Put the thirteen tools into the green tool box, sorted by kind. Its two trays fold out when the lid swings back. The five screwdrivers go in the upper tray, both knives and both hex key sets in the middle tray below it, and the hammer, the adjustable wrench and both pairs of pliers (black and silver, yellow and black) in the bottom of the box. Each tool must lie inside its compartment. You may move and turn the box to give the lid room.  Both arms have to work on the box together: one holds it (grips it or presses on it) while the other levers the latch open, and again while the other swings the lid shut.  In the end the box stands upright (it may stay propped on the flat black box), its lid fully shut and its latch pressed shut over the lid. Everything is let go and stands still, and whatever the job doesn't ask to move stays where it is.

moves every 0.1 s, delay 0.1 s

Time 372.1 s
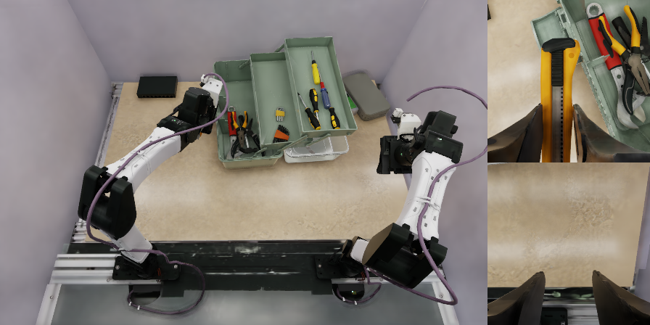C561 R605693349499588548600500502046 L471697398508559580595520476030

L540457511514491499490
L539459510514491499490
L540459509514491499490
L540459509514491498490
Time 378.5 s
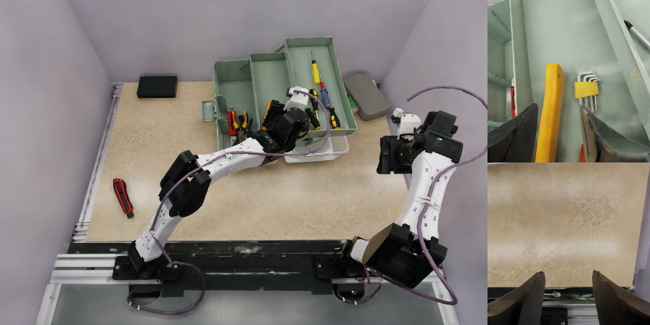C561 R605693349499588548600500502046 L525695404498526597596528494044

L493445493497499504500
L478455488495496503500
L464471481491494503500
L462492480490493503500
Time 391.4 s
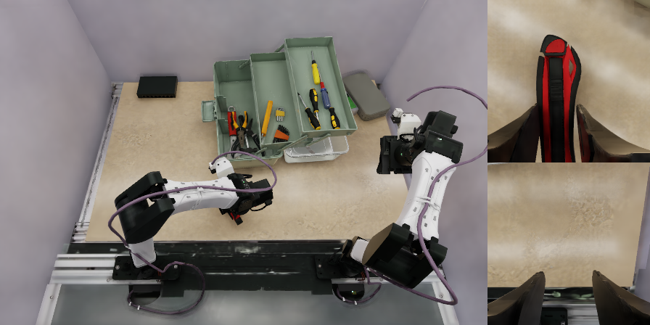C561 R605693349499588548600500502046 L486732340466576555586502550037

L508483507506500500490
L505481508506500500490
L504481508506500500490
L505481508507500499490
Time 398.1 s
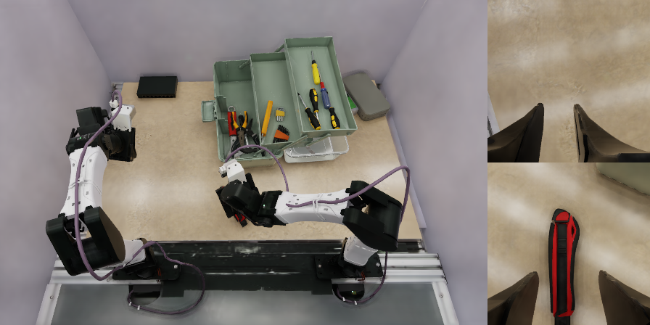C561 R492727340460566564585501552059 L409705368508581558599502484032

R483494505505501503500 L501484515506510497500
R484493505505501503500 L500484515507510497500
R487493505505501503500 L502486513507509497500
R490492505505501502500 L505486512507508496500
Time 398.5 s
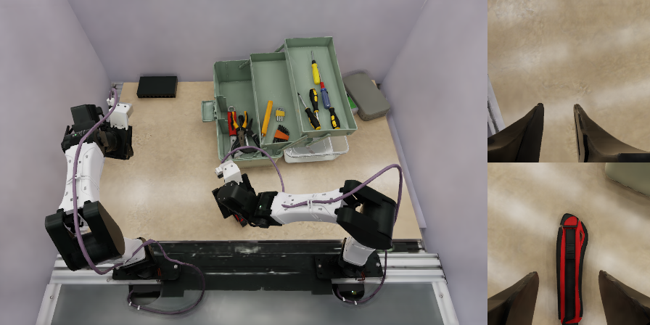C561 R489727340459565564585502553059 L407704369510581558598502481032

R492492505505502502500 L508486512506508496500
R493492505505502502500 L508486512506507496500
R493493505504502502500 L507486512506507497500
R493493505504502502500 L507486512507506497500
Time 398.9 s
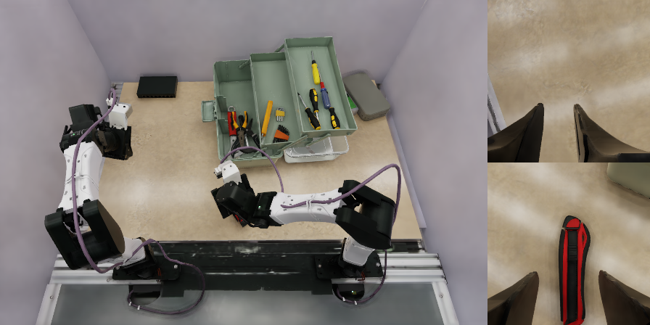C561 R488727341459564565585502552059 L407704370511581558598501479032

R494494504504501501500 L507488511506506497500
R496495503503501501500 L506492508505504497500
R499497502 L504495506503503498500
L502497504502502499500
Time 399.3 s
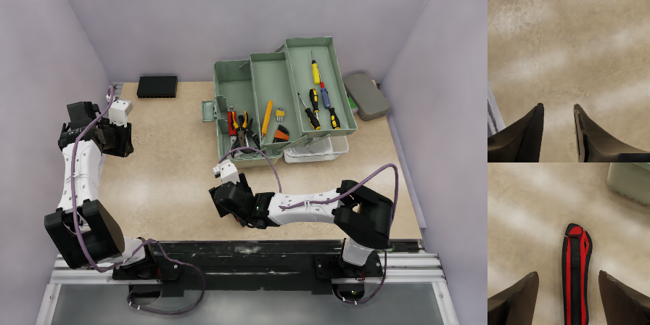C561 R486725341459561567586501552059 L409701371516578561597500475032

L500498503
L499499502
hold
hold
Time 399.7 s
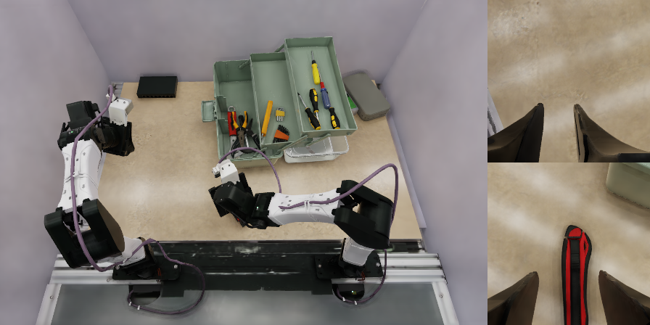C561 R486725342459561568586501551059 L409701372517577561596500474032

hold
hold
hold
R504515498499498500500
R509528497499497500500
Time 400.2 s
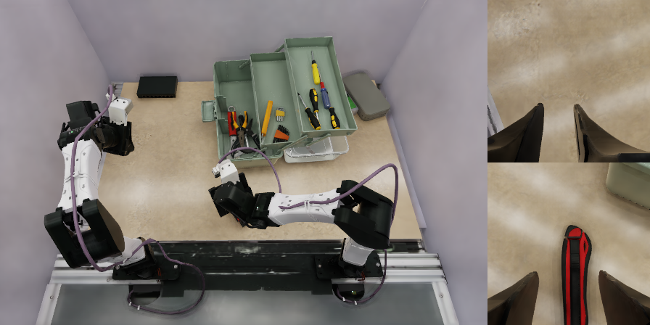C561 R486725342458561568586501552059 L409700373517577562596500474032

R509537497499497500500
R509543496498497498500
R503537499
R500531500
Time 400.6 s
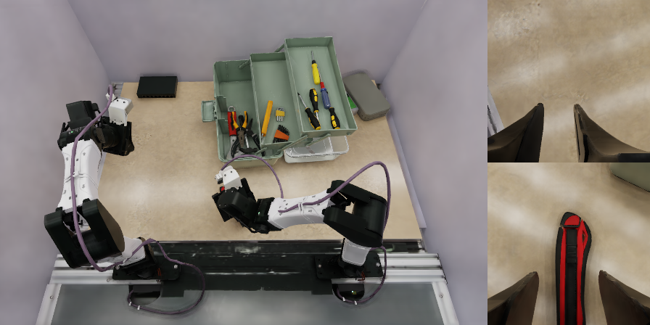C561 R488736341458562567584499554059 L409700373517577562596500474032

R500524500
R502521500
R502514500
R503509499
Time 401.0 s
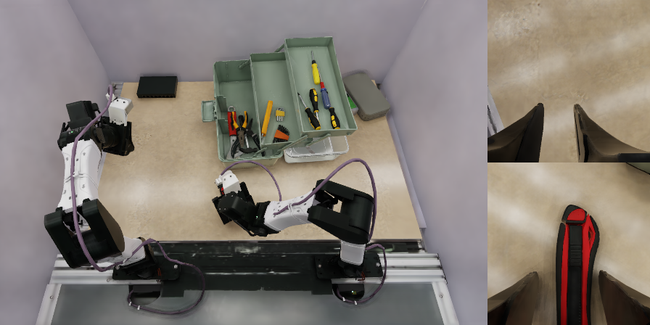C561 R487741341457561567584500554059 L409700373517577562596500474032

R505507499
R506507498
R507508498498499499460
R507508498498499499460
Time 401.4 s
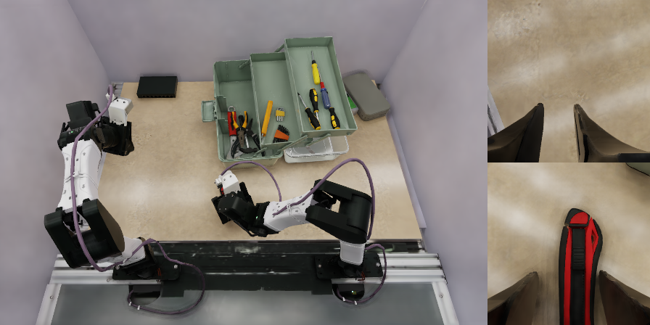C561 R487741341456560567584501554050 L409700372517577562597500474032

R507507498498499499460
R506506499498500499463
R506506498498500498463
R506506498498500497463
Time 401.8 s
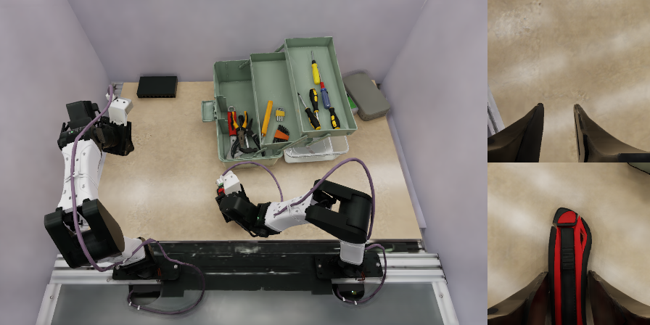C561 R487741341455559567584502554037 L409701372516577562597500474032

R507486497498500497490
R508466497499500497490
R512443496499499498490
R510422497
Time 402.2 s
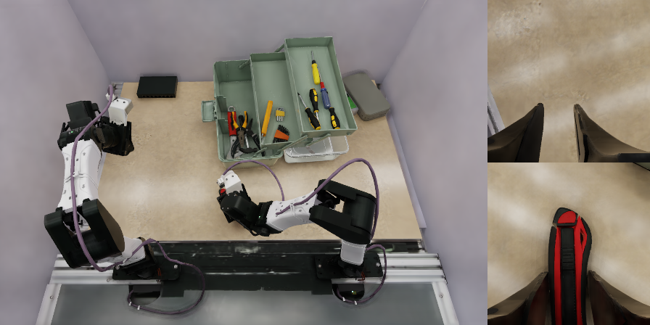C561 R491739340458564564583499555037 L409701372516577562597500474032

R500428501503499505490
R499423506504499507490
R504426508504499505490
R511422516504499504490
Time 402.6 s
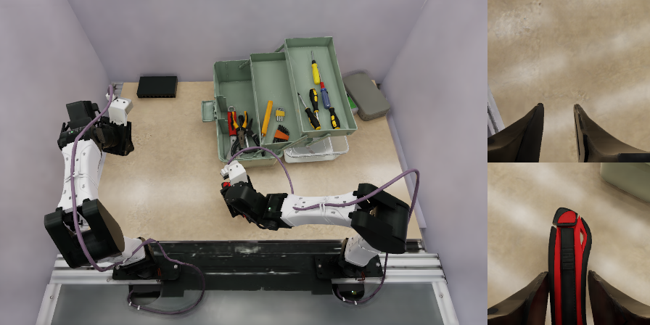C561 R494722340456564564583501556037 L409701372516577562597500474032

R504431516505500506490
R504426520505499508490
R507432528505500507490
R511428539505500506490
